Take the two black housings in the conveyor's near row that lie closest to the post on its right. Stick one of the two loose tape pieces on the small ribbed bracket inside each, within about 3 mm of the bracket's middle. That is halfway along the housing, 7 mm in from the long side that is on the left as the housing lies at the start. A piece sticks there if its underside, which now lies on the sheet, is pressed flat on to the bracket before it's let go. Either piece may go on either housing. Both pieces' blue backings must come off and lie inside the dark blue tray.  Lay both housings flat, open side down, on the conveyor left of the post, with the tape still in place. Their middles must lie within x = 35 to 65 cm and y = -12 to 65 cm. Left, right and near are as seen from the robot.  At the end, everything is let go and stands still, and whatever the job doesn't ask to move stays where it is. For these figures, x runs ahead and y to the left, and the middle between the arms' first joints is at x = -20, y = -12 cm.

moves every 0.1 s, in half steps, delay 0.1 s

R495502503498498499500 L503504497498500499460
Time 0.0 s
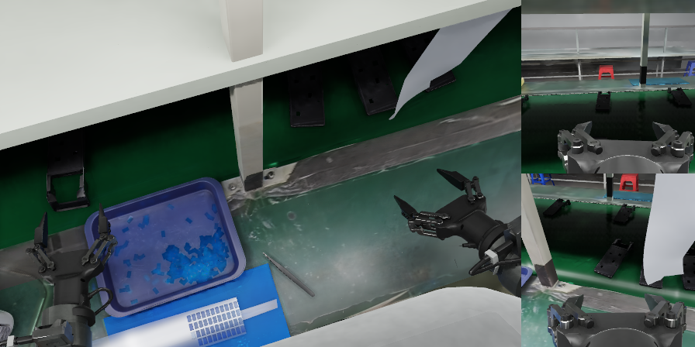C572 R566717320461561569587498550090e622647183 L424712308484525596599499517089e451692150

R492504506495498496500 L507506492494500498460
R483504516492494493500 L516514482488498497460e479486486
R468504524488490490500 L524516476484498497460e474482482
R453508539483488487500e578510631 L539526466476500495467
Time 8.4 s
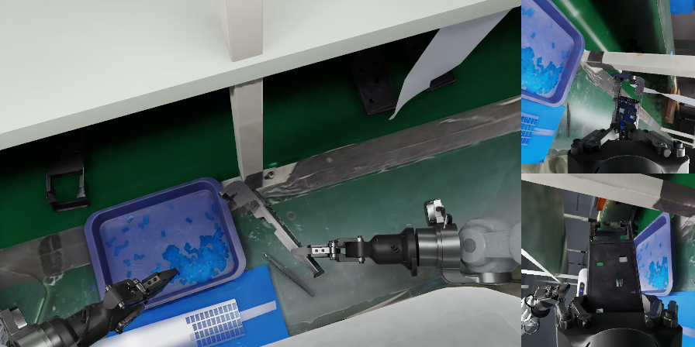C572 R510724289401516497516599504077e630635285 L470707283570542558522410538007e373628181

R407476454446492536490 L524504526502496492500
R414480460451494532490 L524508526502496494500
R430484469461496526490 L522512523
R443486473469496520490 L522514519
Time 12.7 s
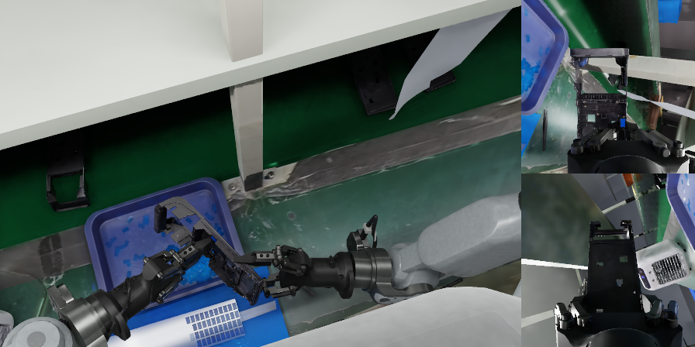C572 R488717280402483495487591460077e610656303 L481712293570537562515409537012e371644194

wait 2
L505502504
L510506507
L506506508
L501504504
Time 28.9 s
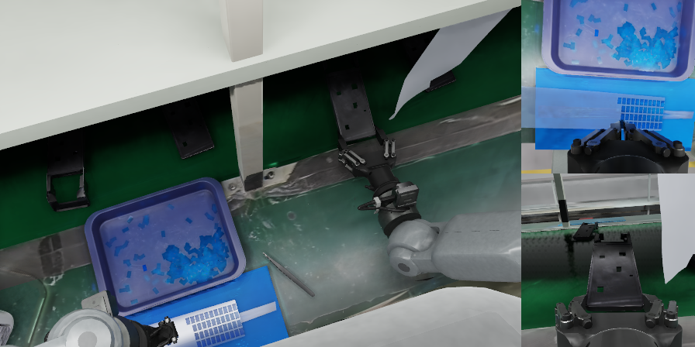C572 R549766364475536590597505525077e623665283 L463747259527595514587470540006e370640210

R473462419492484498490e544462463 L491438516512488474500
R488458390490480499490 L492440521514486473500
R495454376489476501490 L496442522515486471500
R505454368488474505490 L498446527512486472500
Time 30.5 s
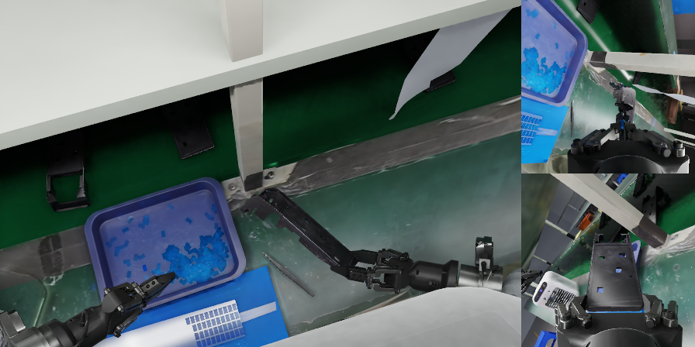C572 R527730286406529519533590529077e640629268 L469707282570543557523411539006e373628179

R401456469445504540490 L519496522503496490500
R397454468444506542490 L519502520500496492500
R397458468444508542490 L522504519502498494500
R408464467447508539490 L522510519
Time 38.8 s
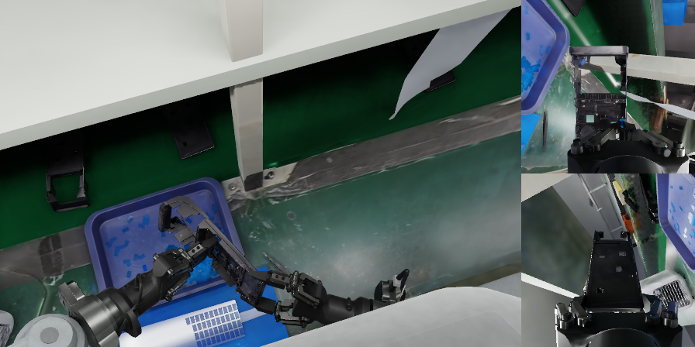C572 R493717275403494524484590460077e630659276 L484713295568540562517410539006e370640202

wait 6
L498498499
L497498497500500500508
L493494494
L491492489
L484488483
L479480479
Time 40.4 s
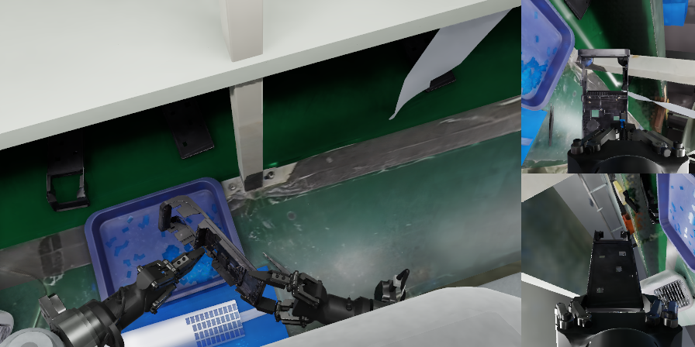C572 R493716276403494525484590460077e630659276 L478710290568540562517410540006e370635193

L502492501
L502494501
L502494501
L501494502
L499494502
hold
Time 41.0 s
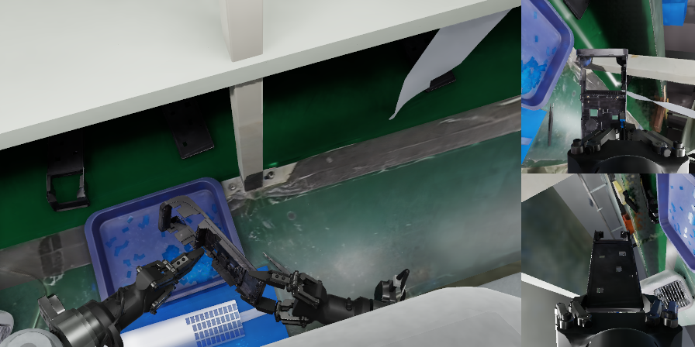C572 R493716276403494524484590460077e630659276 L479710290568540562517410540006e370635193

hold
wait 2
R494504505503498497490 L495496496
R491506510506498493490 L488494490
R482506526514498487490 L474488482
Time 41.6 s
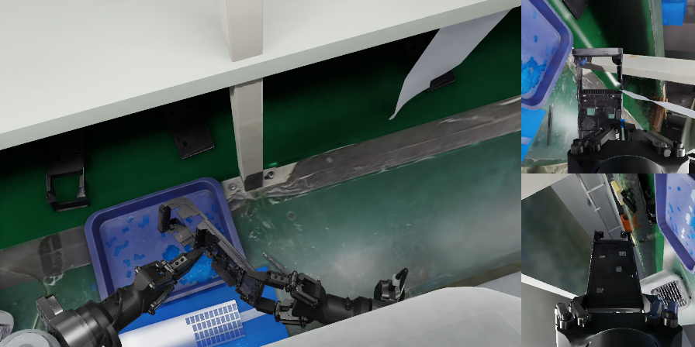C572 R492718277403497523489592463077e630658277 L477708288568540561517410540006e371633188

R473510536520498483490 L464482473
R459514555528496475490 L457488475498502506500
R450520565534494468490 L456496479497506510500
R441518583542494462490 L457510490496508515500
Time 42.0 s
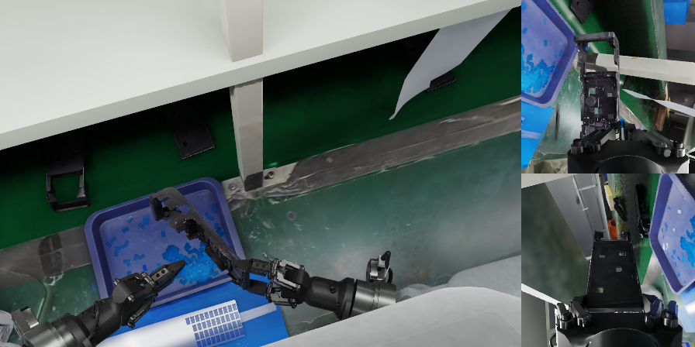C572 R486724285403512521507597479077e628657280 L470706283569542559521411540006e372629181

R430522590546492457490 L457526498494510519500
R423516594548492456490 L458542509491514524500
R418516597550492456490 L456560514489516532500
R414514594550490456490 L456568523487522538500
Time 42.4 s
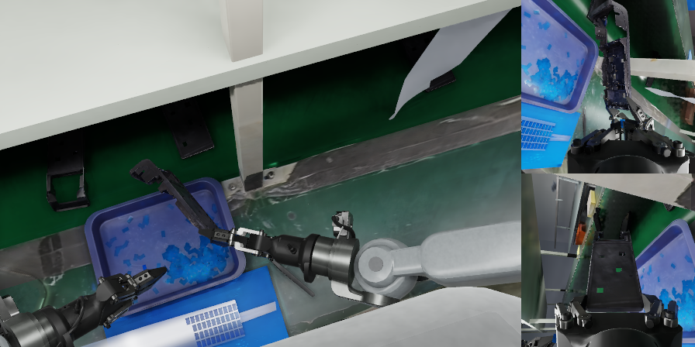C572 R472734306413542526547587516077e618660292 L461717283564562546544422544006e372630185

R412518595548490456490 L452578523483526543500
R409520597548490456490 L447580531483526545500
R406522593549490454490 L448582529483526543500
R404524595549490454490e343502590 L450580529484524541500e497544597
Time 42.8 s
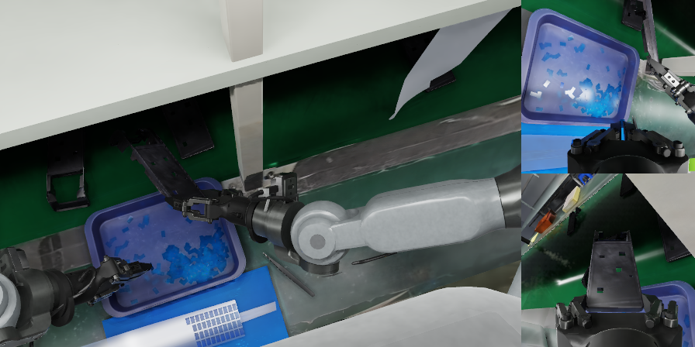C572 R458742327431560540572553544077e595663307 L451734287547585525574447541006e370636202

R402526594546490455490e331494578 L448582527483524543500e504544599
R407532592544490457490 L460578522487520536500
R412536587541490460490 L467574520490516528500
R429544571532492468490 L473568513490512520500
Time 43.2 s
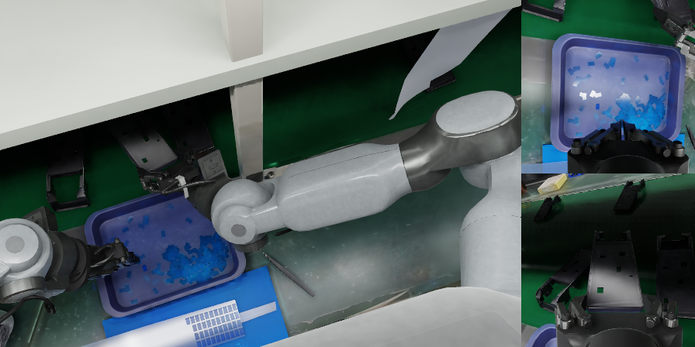C572 R443750346448566555580514559077e568664317 L444749291528595512589470533006e371643218

R441548558526494476490 L480564513494508515500
R463554541515496484490 L485564508495506511500
R475554528509498490490 L490564507495504509500
R488550513504498495490 L494560507496502505500
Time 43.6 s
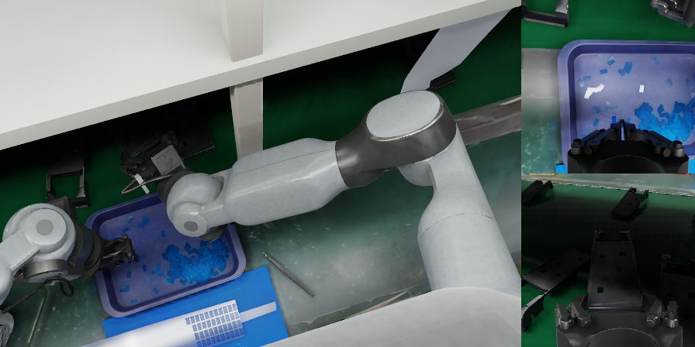C572 R437759354453565561579500561077e554666317 L441759294522597508593477530006e373647227

R495544503 L496558507e512512537
R499542502e495532482 L494544505e510504530
R500546500e494536477 L493530504
R501550496 L495514503
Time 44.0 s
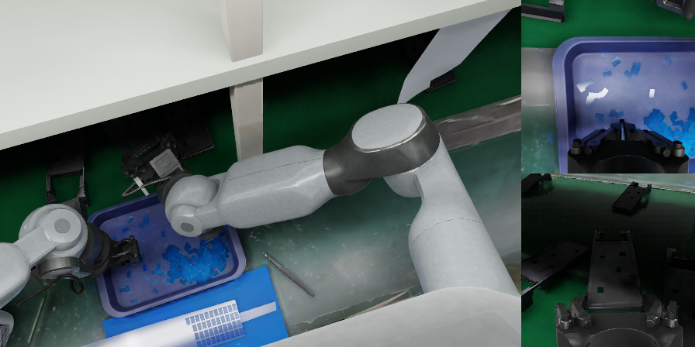C572 R436768355453564561579499562077e550672314 L441768295521597507593477530006e375649232

R501548496 L498508499
R501542496 L498504499e502488515
R502536494 L498504499e501486517
R499522496
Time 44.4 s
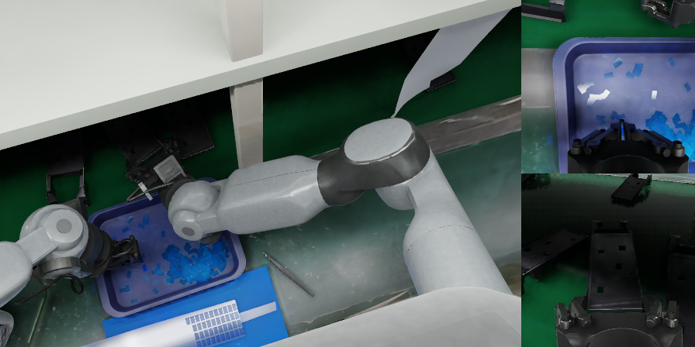C572 R436774355454565561579499561077e549675311 L441768295521597507593477530006e375648233

R501510496e501514490
R499504496e504510493
R501504498
R502504499
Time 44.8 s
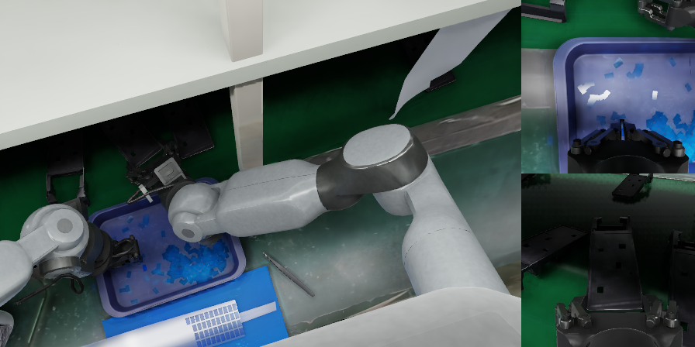C572 R436775355453565560579499562077e549677310 L441769295521598507593478530006e375648234

R502504499
R502504499
hold
hold
R502502499500500500514 L500500500499500502514
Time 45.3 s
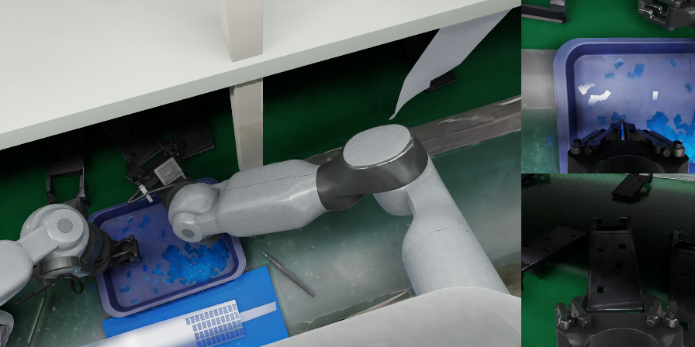C572 R436775355453565560579499562077e549677310 L441769295521598507593478530006e376648234

R501502498500500500514 L500500500499500502508
R500500500500500500512
R498496501
R498496501
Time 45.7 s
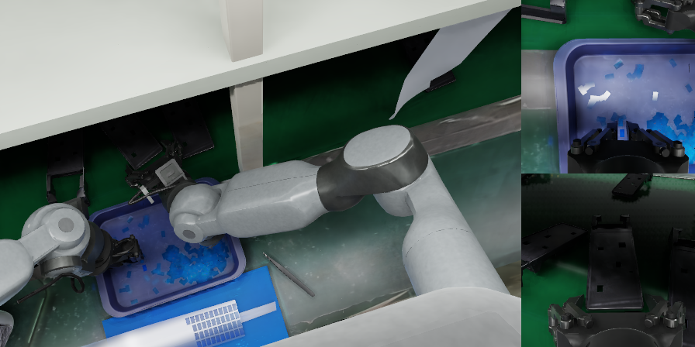C572 R436776355454565560579499562089e549677310 L441769295520598507593478530014e376648234

R498498501
R498498501
R502490499
R506482493
R515466484 L499492498
R521454479 L497482495
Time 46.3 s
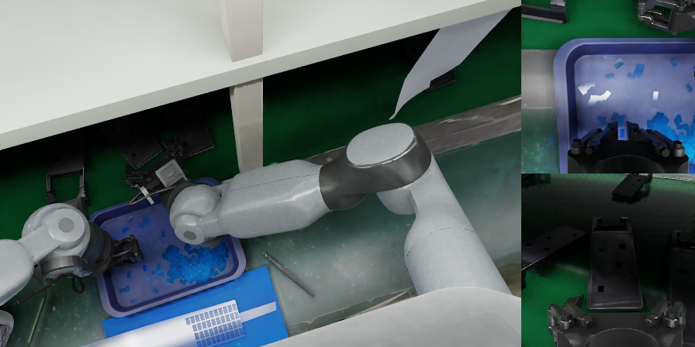C572 R438773353454565560579499561089e552675311 L441768295520598507593479530014e375646234

R522436473 L490460491e487466486
R525422472 L485442487e484456477
R522422473e546480513 L483434487
R521430477e541484508 L486436485
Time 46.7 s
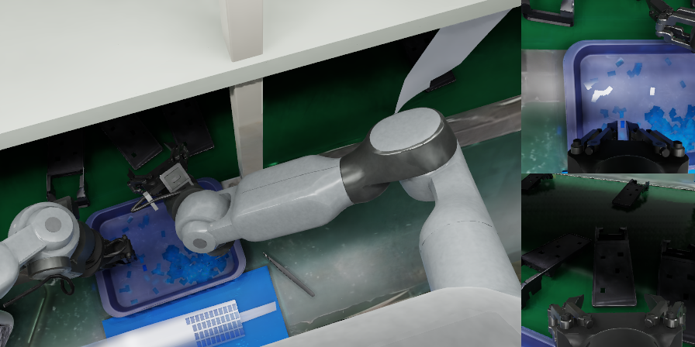C572 R442759347454565560579498562089e558671314 L438758292520598507593479530014e373641230

R517452484 L493454490
R511468491 L495468496
R507486498 L497486497
R502494501 L498494501
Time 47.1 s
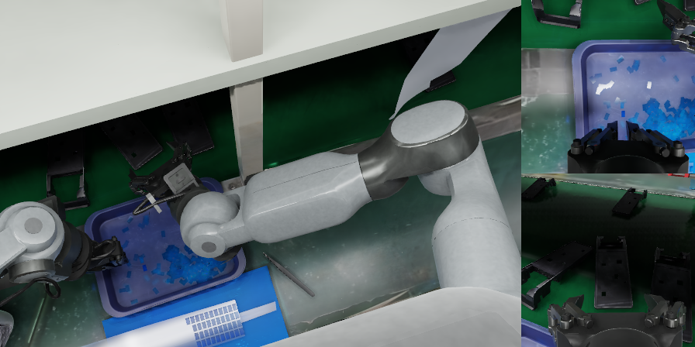C572 R444752344453565560579499562089e563669315 L437751291520598507593479530014e371638226

hold
hold
hold
hold
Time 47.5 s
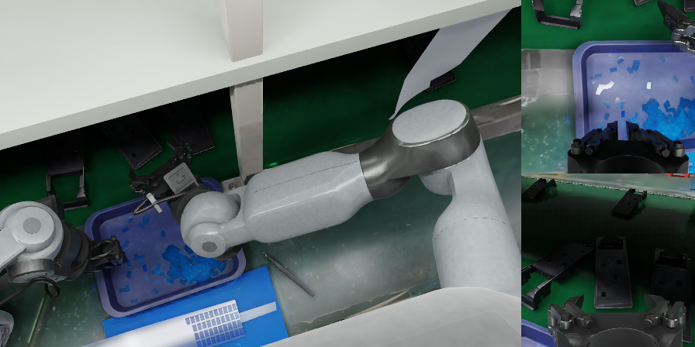C572 R445752345453565560579499562089e563669315 L437751291520598507593479530014e371637226

hold
hold
hold
hold
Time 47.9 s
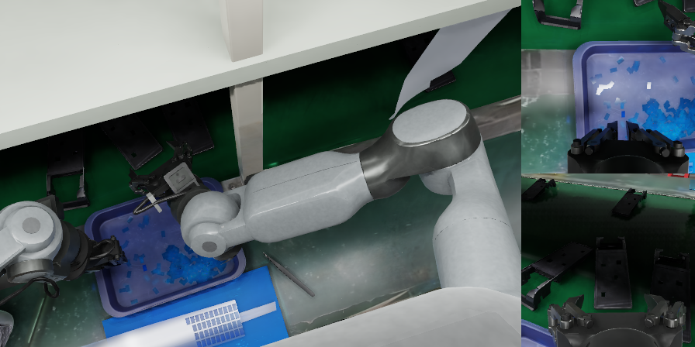C572 R445752345453565560579499562089e563669315 L437751291520598507593479530014e371637226

hold
hold
hold
hold
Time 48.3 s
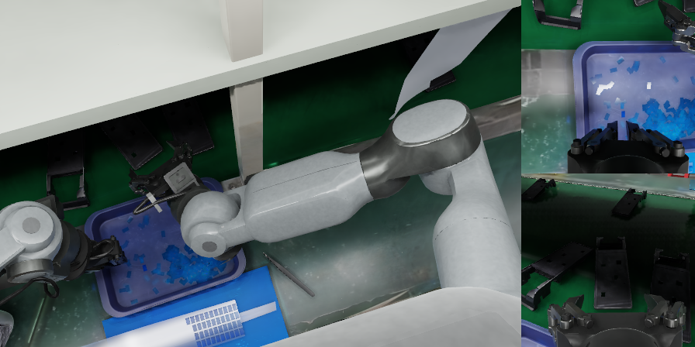C572 R445752345453565560579499562089e563669315 L437751291520598507593479530014e371637226

done
